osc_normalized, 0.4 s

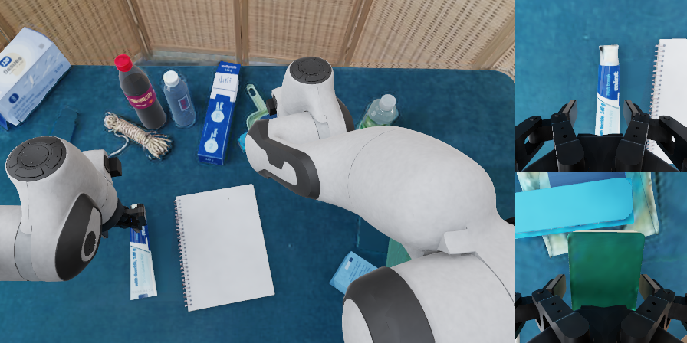R 653 -64 22, 0 0 -100, 38 -92 1, 85. L 428 280 104, 1 1 -100, 25 -97 0, 55. Camera 233 1 855, 41 2 -91, 7 -100 1

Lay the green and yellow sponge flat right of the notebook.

[0.003, -0.002, -0.022, 0.000, 0.004, -0.008, -0.06, -0.019, 0.049, 0.150, 0.000, 0.000, 0.000, -0.30]
